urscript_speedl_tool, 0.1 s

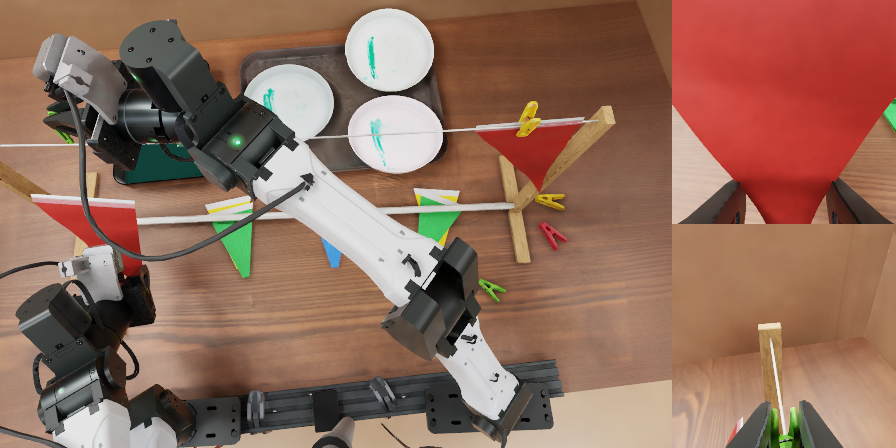R -310 464 281, -98 17 10, 11 1 99, 13. L -324 738 162, -6 66 75, 99 -7 15, 38. Camera 853, 0 95 32, 100 0 0

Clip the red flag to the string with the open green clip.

speedl(in_tool([0.000, 0.000, 0.000, 0.00, 0.00, 0.00]), a=5) # right
rq_move(255) # right
speedl(in_tool([0.167, 0.029, 0.031, -0.16, 0.66, -0.09]), a=5) # left
rq_move(187) # left
